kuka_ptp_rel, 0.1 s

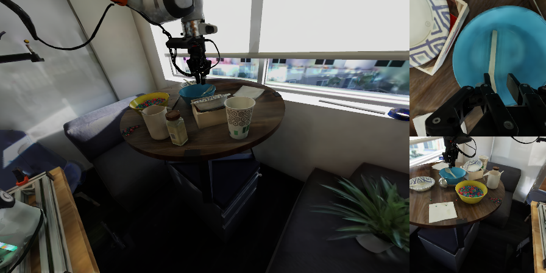R joints -9 39 9 -71 -6 111 3, 742 -32 104, -1 0 -100, 6 100 0, 32. Camera 278 -525 301, 53 59 -60, 68 -72 -11

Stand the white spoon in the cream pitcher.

PTP_REL {A1 -0.05, A2 -0.04, A3 0.04, A4 -0.06, A5 -0.01, A6 0.02, A7 -0.01}
GRIP(32.1)
